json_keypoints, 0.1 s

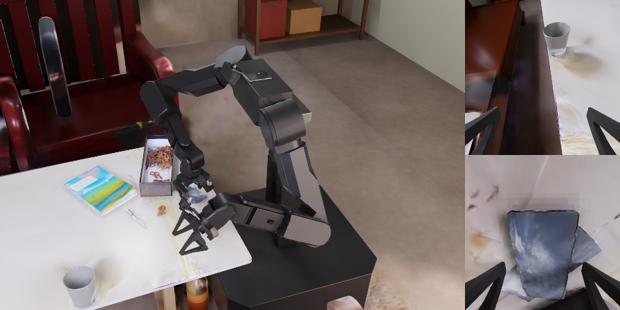R 332 -123 16, 5 -12 -99, 88 47 -1, 85. L 465 299 183, 85 7 -53, -1 -99 -15, 99. Base. Camera 653 1352 1214, -26 -78 -56, -95 32 0
{"right": {"points": [325.0, -108.2, 135.3, 285.0, -147.4, 16.8, 378.1, -98.4, 15.9]}, "left": {"points": [364.0, 290.8, 246.6, 464.7, 240.4, 174.1, 466.2, 358.0, 192.0]}, "base": [0.0, 0.0, 0.000]}

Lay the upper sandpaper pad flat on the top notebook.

{"right": {"points": [325.3, -108.8, 135.4, 287.4, -146.9, 16.9, 376.3, -100.0, 16.0]}, "left": {"points": [363.9, 290.8, 246.3, 464.7, 240.3, 174.1, 466.2, 357.9, 192.0]}}
